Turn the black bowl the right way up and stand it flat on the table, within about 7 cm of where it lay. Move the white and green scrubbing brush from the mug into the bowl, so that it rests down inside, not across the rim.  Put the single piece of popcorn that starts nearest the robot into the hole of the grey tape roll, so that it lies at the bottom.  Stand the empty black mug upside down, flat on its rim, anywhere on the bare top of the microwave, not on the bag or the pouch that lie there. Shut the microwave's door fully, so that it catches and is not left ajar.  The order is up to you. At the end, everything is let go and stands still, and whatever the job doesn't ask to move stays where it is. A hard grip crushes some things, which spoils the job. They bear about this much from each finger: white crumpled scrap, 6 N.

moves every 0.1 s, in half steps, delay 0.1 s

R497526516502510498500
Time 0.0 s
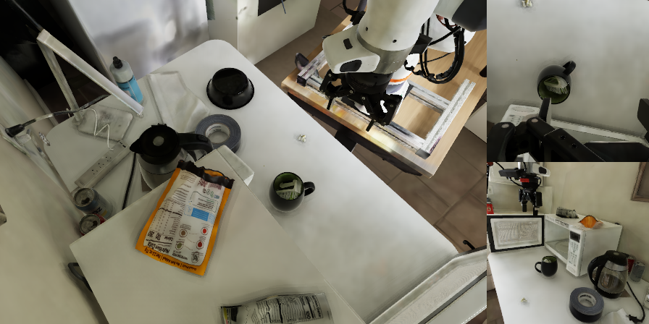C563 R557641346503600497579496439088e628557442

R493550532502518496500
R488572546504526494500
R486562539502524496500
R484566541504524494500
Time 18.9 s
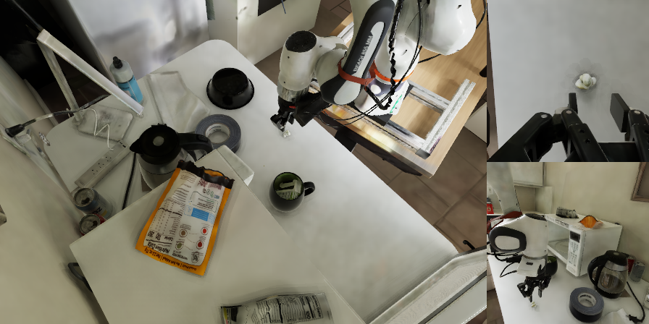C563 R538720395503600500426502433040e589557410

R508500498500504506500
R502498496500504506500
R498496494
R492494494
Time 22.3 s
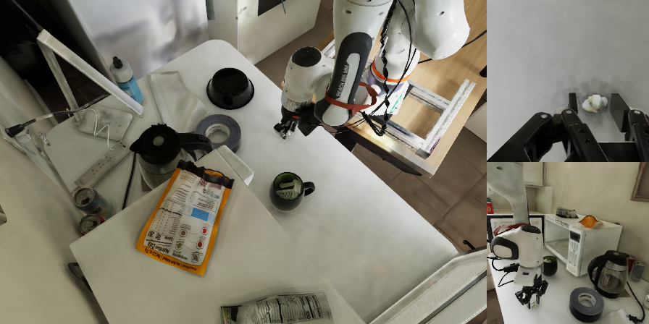C563 R540731394500600500427500432040e575564402

hold
hold
R502496500
R502494498
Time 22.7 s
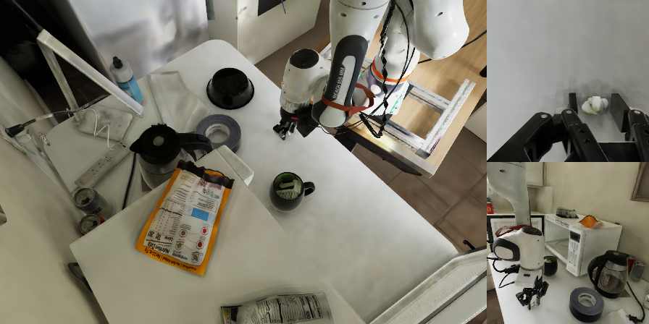C563 R539731394500600500427500432040e574565402

R502494500
R502494500
R502494500
R502494500
R502494500
R502494500
R502496500
R504496500
R504498500
R504498500
hold
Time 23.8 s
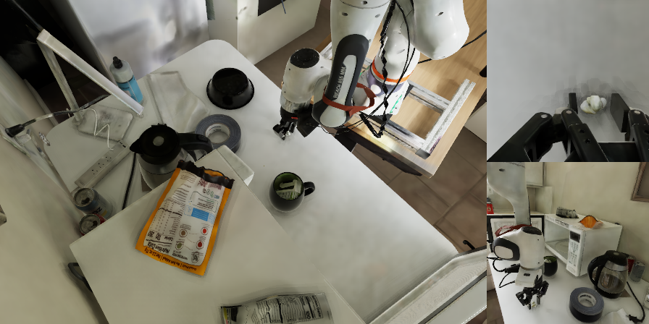C563 R539731394500600500427500431040e575564402

hold
hold
hold
hold
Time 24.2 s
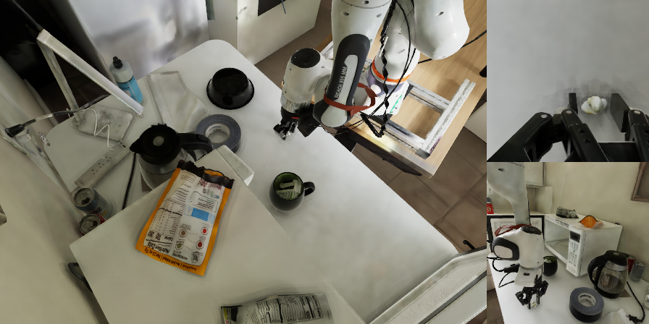C563 R539731394500600500427500431040e575564402

hold
hold
hold
R500502498500500500486
R500502500500500500486
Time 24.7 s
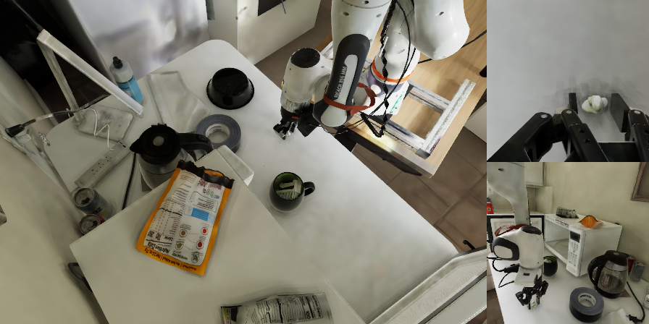C563 R539731394500600500427500432037e575564402

R500500500500500500489
hold
hold
hold
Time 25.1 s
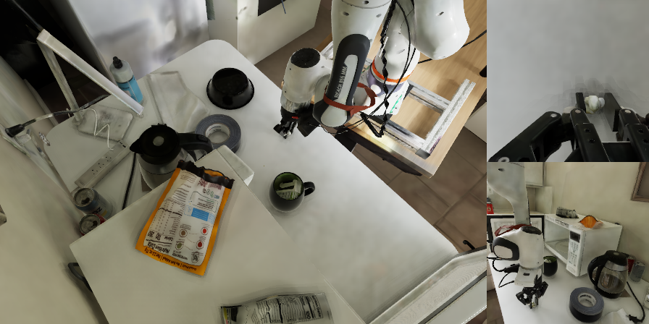C563 R539731394500600500427500432026e576564402

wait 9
R500474500
R500448500
R492412496
R487384487496496500500
R467394485496494500500e599446614
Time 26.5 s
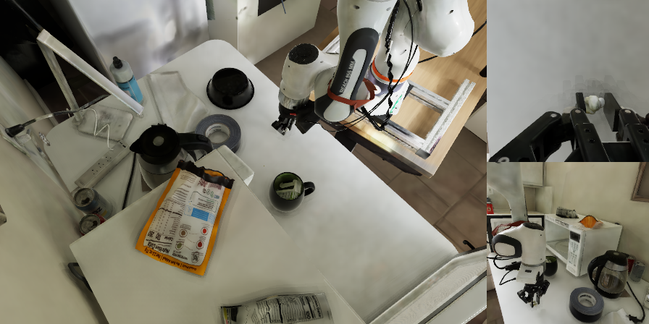C563 R536724395500600502427501431026e583560404

R447410486494494498500e564464593
R426428493496494500500
R406456494498494500500
R396482496502490500500
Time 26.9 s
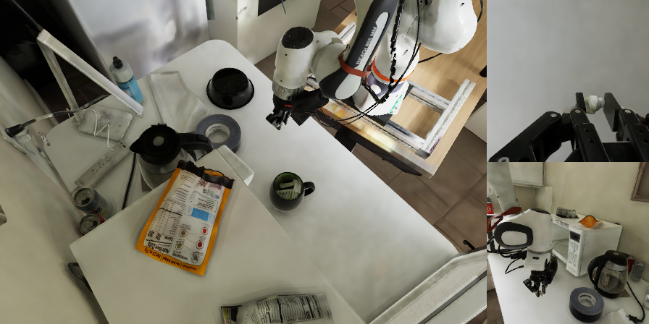C563 R529713392500600498429499430026e591556413

R390500497504488498500
R412510504504490498500
R408518506506490498500
R404520504506488498500
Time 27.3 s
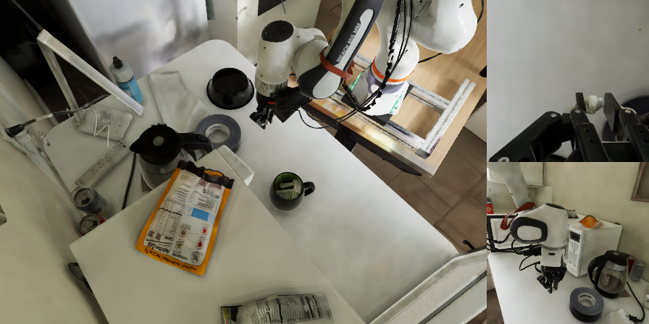C563 R517710390499600497431498428026e588557410

R394520500506488498500
R412520498504490498500e442534440
R410522498504488498500e440538439
R404522498504488498500
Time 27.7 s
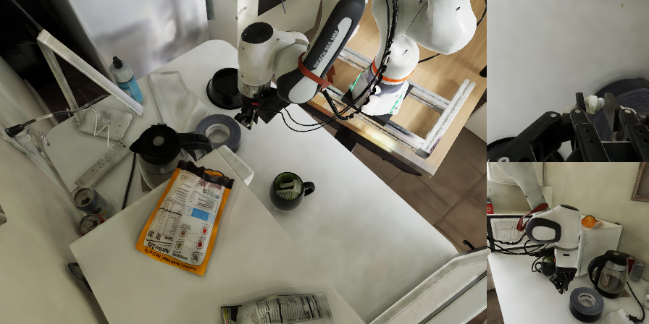C563 R506711389499600498433498426026e582560405

R398520498504488498500
R410520500504490498500
R418522503504490498500
R428522503504490498500
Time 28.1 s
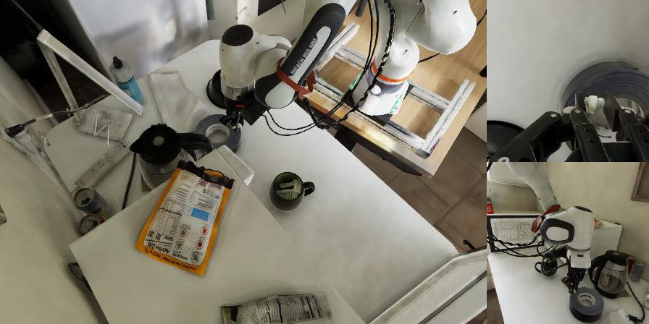C563 R495711388499600498436498423026e577564400

R434522501504490498500
R442522500502492498500
R450520498502492498500
R456520500502492496500
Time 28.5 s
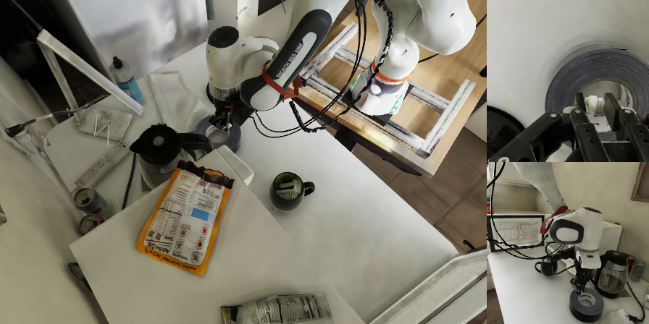C563 R488711388499600499438499422026e574566397

R460520500502494496500
R462520500500494498500
R464520501500494498500
R466520499500494498500
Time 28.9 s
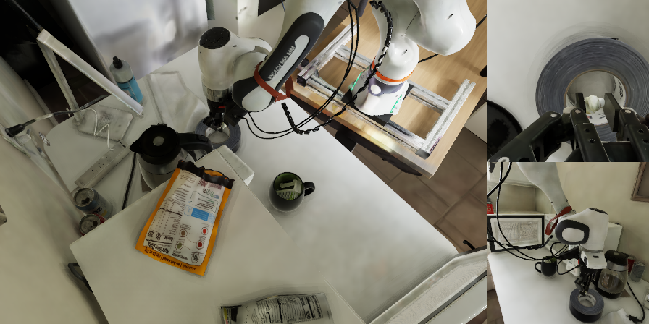C563 R484711388499600499438499421026e572568396

R472520499500494498500
R478520499500494498500
R482520501
R486520501
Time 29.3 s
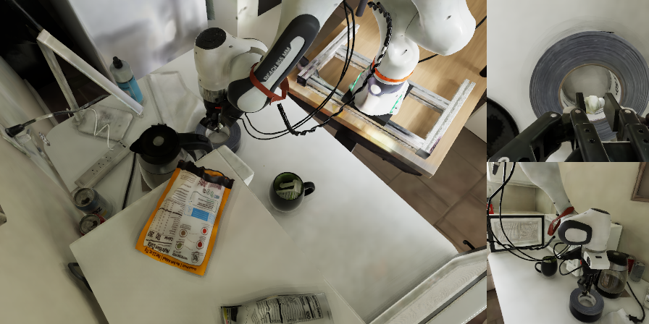C563 R482711388499600499439499421026e570569396

R486518501
R488518501
R488516501
R490512502
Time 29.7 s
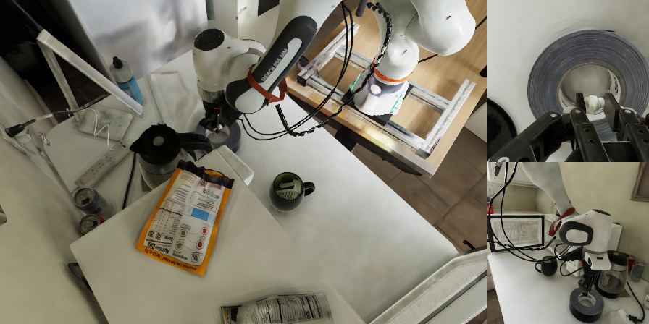C563 R482713388500600499440499420026e569570395

R494506500
hold
hold
R502496500
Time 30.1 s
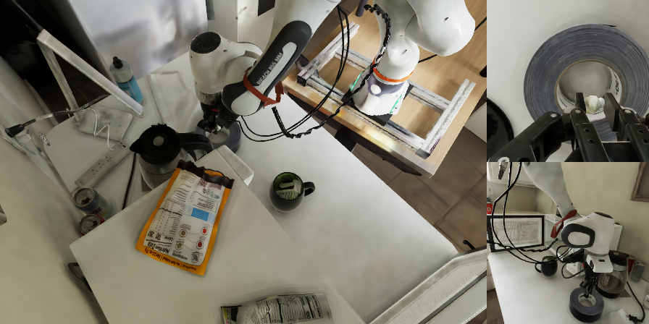C563 R480714388500600500441500420026e568571395

R504496500
R504496500
R504496500
R504496500
R504496500
R504496500
R504496500
R504496500
R504496500
R504496500
R504498502
R504500502
R504500502
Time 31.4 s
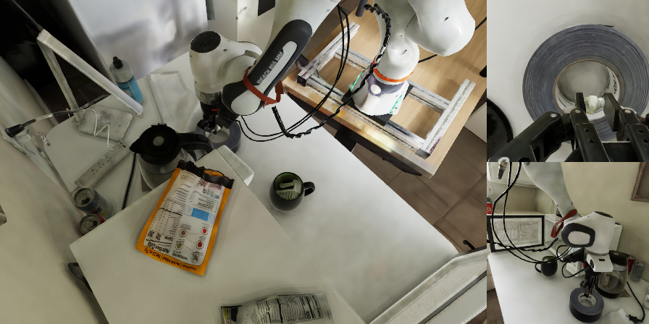C563 R480714388500600499441500420026e568571395

hold
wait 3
R500522502
R500540502
R498546502
